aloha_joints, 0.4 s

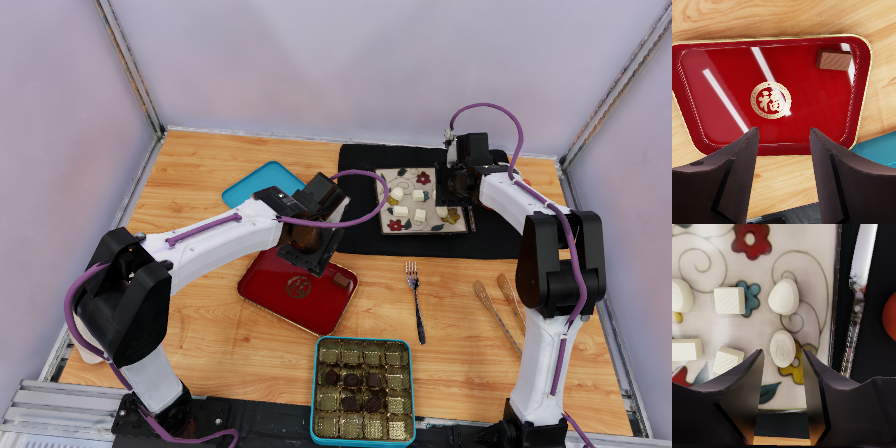R joints 10 124 94 -22 1 2, 527 -217 58, 61 8 -79, 13 -99 0, 37. L joints -38 99 75 -45 -6 -13, 294 88 104, 35 -14 -93, -41 -91 -1, 46. Camera -110 20 847, 56 2 -83, 8 -100 3
[-0.665, 1.722, 1.304, -0.784, -0.107, -0.219, 0.55, 0.173, 2.170, 1.646, -0.384, 0.023, 0.042, 0.43]

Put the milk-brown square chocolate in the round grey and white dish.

[-0.750, 1.995, 1.499, -0.736, -0.082, -0.224, 0.60, 0.187, 2.085, 1.631, -0.448, 0.047, -0.022, 0.43]
